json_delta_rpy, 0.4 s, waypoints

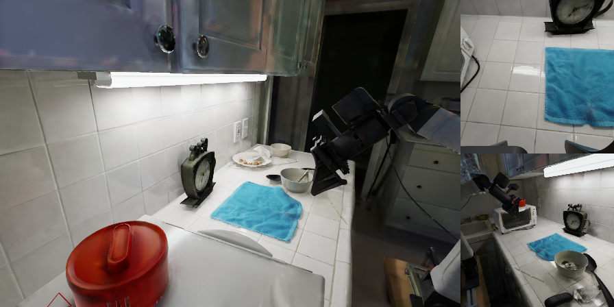R 319 5 413, 69 10 -71, 11 -99 -3, 74. Camera 275 560 679, 44 -83 -34, -88 -48 3

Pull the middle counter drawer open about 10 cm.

{"arm": {"position": {"x": -110.7, "y": -25.9, "z": -112.7}, "rotation": {"roll": 20.0, "pitch": 10.9, "yaw": 8.4}, "grip": 0.91}}
